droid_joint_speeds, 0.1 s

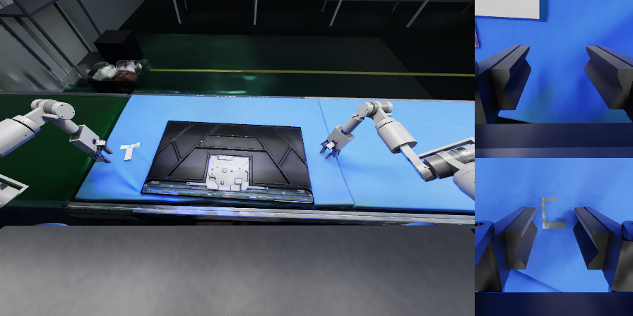R joints 131 -54 -106 -47 46 87 -117, 625 -529 22, 0 1 -100, 86 51 0, 32. L joints 65 45 -70 -64 -57 81 65, 568 702 86, 0 0 -100, -98 -22 0, 46. Torso joints 66. Base. Camera 108 -1 841, 51 0 -86, 0 -100 0

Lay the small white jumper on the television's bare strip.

[0.00, -0.02, -0.01, 0.02, -0.01, -0.02, 0.00, 0.58, 0.00, 0.00, 0.00, 0.00, 0.00, 0.00, 0.00, 0.39, 0.000, 0.000, 0.000, 0.00]
